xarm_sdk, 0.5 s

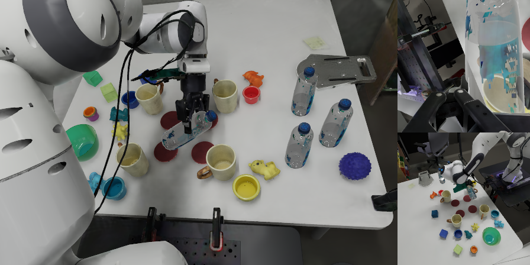R 458 -31 188, -65 6 -76, 68 -40 -61, 62. Camera 16 -196 856, 53 18 -83, 8 -98 -17
arm.set_servo_cartesian([458.0, -31.0, 187.6, -141.1, 12.7, 69.7])
arm.set_gripper_position(603)

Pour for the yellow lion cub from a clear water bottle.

arm.set_servo_cartesian([466.0, -36.7, 182.1, -155.2, 36.6, 66.7])
arm.set_gripper_position(220)
